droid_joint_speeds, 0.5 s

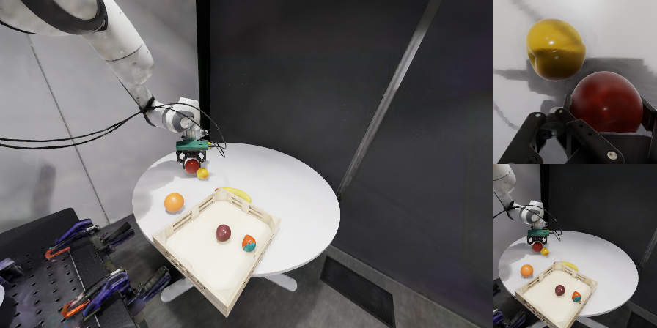R joints 20 47 -3 -97 6 143 -37, 640 197 32, -1 2 -100, -78 63 1, 70. Camera 194 -424 476, 74 48 -47, 58 -80 11

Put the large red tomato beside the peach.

[-0.02, 0.00, 0.03, 0.00, -0.04, 0.00, 0.03, 0.63]
